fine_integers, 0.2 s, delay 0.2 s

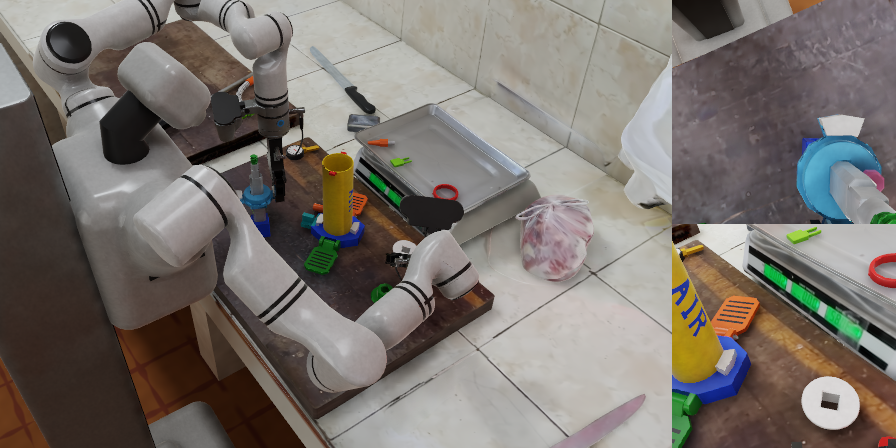R 403 -186 89, 36 62 -70, 79 -60 -12, 61. L 281 73 138, 0 -1 -100, 39 92 0, 28. Camera -221 -833 1010, 42 60 -68, 82 -58 0
40264,-18591,8945,-23086,-10849,-8793,6068,28060,7322,13763,6194,30768,-90,2838

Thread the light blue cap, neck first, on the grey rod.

40275,-18600,8958,-23105,-10843,-8789,6200,27948,7293,11777,6201,30793,-119,1446
